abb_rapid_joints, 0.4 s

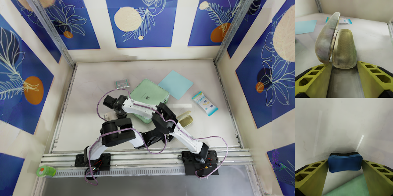R joints 62 143 125 -60 -2 -47, 249 164 21, 5 20 -98, 94 31 12, 70. L joints -75 126 47 55 -14 -6, 170 -165 9, 46 -79 -40, -86 -51 2, 56. Camera -154 -23 971, 50 1 -86, -3 -100 -2
T_ROB_R: MoveAbsJ [62.2,143.0,124.9,-60.0,-2.0,-46.9], vmax, fine, tool0;
T_ROB_R: g_MoveTo 70.3;
T_ROB_L: MoveAbsJ [-74.5,125.7,47.0,54.9,-13.6,-6.0], vmax, fine, tool0;
T_ROB_L: g_MoveTo 55.7;

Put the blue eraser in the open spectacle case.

T_ROB_R: MoveAbsJ [62.1,142.9,133.8,-68.2,-1.9,-46.5], vmax, fine, tool0;
T_ROB_R: g_MoveTo 29.0;
T_ROB_L: g_MoveTo 52.3;
